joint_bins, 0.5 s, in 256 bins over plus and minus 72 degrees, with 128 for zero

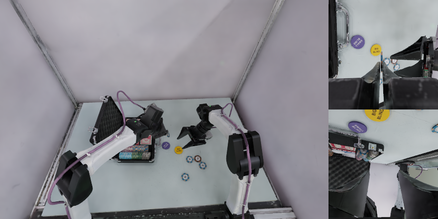R joints 9 115 92 -70 -32 76, 340 -133 124, -12 52 -85, -93 -35 -8, 54. L joints -42 108 94 -33 -6 -54, 371 -44 182, 58 -38 -72, 7 -86 51, 3. Camera -79 -14 869, 66 -3 -75, -5 -100 0

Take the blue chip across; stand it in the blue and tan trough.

138 119 105 141 164 136 163 133 146 147 105 121 148 0
